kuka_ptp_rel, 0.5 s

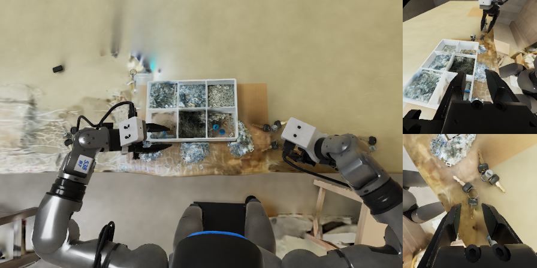R joints -70 -88 53 -18 59 51 44, 261 -176 34, 18 38 -91, 88 -47 -2, 36. L joints -68 92 -61 1 -70 3 -63, 276 130 91, 14 -88 -45, -99 -16 0, 34. Camera 150 6 701, 21 6 -97, 1 -100 -6

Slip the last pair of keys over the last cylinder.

R: GRIP(36.3)
L: PTP_REL {A1 0.30, A2 0.08, A3 -0.01, A4 0.86, A5 0.05, A6 -0.60, A7 -0.81}
L: GRIP(33.9)
